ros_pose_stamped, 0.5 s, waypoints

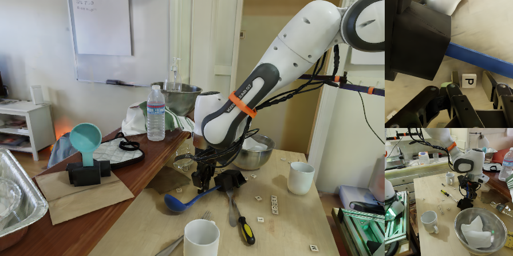R 561 -132 16, 0 0 -100, 28 96 0, 36. Camera 416 598 514, 24 -91 -34, -96 -27 4
pose: {position: {x: 0.5609, y: -0.1323, z: 0.0159}, orientation: {x: -0.139, y: -0.990, z: -0.002, w: 0.002}}
gripper: {position: 0.0358}

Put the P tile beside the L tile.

pose: {position: {x: 0.5613, y: -0.1329, z: 0.0137}, orientation: {x: -0.138, y: -0.990, z: -0.001, w: 0.001}}
gripper: {position: 0.0083}
